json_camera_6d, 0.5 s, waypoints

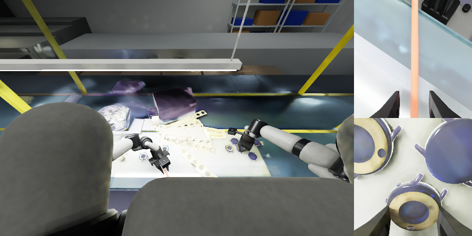R 388 178 746, 1 70 71, 62 -56 55, 40. L -63 279 662, 36 91 20, -82 41 -39, 25. Base. Camera 685, -1 -70 -72
{"right": {"position": [0.388, 0.178, 0.746], "rotation": [-0.785, -0.437, 0.438, 0.619, -0.563, 0.547], "gripper": 0.040}, "left": {"position": [-0.063, 0.279, 0.662], "rotation": [0.440, 0.025, -0.897, -0.824, 0.409, -0.393], "gripper": 0.025}, "base": [0.000, 0.000, 0.000]}

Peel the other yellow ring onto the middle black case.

{"right": {"position": [0.388, 0.178, 0.746], "rotation": [-0.785, -0.437, 0.438, 0.619, -0.563, 0.547], "gripper": 0.036}, "left": {"position": [-0.064, 0.280, 0.665], "rotation": [0.439, 0.031, -0.898, -0.826, 0.407, -0.390], "gripper": 0.026}, "base": [0.000, 0.000, 0.001]}
